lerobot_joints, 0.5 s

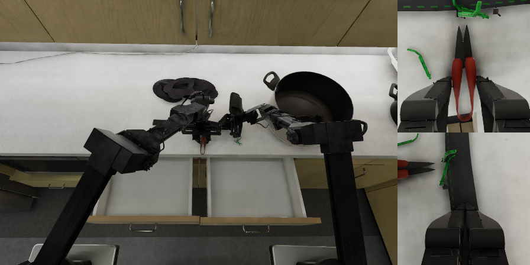R joints 6 66 -23 -115 -54 58, 528 -95 17, 11 74 -66, 99 -15 0, 0. L joints -34 64 -34 -7 56 -24, 451 -29 15, -4 -12 -99, -8 -99 12, 24. Camera 97 -4 766, 46 -1 -89, 1 -100 1
{"right_j1.pos": 6.0, "right_j2.pos": 66.1, "right_j3.pos": -22.7, "right_j4.pos": -115.4, "right_j5.pos": -54.4, "right_j6.pos": 57.8, "right_grip.pos": 0, "left_j1.pos": -34.1, "left_j2.pos": 64.3, "left_j3.pos": -34.0, "left_j4.pos": -7.1, "left_j5.pos": 56.1, "left_j6.pos": -23.6, "left_grip.pos": 31}

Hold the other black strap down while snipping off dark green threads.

{"right_j1.pos": 6.0, "right_j2.pos": 66.5, "right_j3.pos": -22.5, "right_j4.pos": -116.4, "right_j5.pos": -54.2, "right_j6.pos": 58.5, "right_grip.pos": 0, "left_j1.pos": -33.8, "left_j2.pos": 62.9, "left_j3.pos": -34.0, "left_j4.pos": -6.9, "left_j5.pos": 56.4, "left_j6.pos": -22.9, "left_grip.pos": 32}
